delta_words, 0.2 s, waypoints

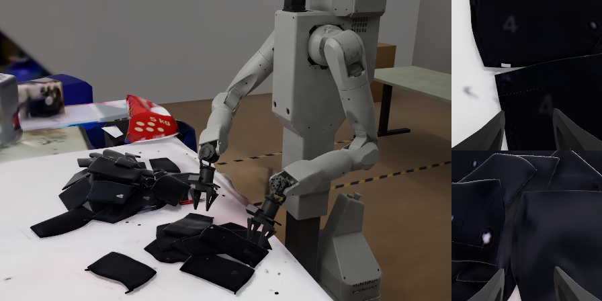R -91 830 1648, -14 82 -56, -91 11 39, 46. L 100 864 1462, -44 79 -42, -72 -4 69, 44. Base. Camera 935, 0 34 94, 100 0 0

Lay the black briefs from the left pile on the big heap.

R right 16 down 6 near 21 ccw 2 close 1 L right 10 down 3 near 9 ccw 1 close 1 B500500500
